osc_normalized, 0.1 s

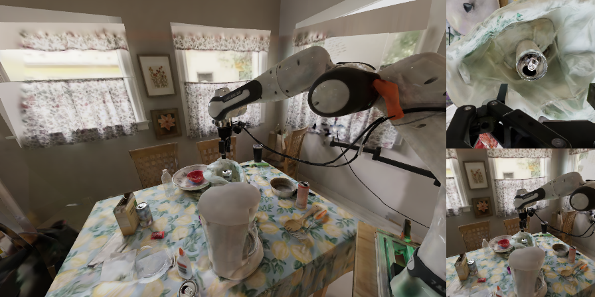R 733 -90 324, -1 0 -100, -42 91 0, 88. Camera 226 478 663, 63 -68 -36, -75 -66 -7

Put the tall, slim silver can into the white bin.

[0.000, 0.000, 0.000, 0.000, 0.000, 0.000, -0.99]
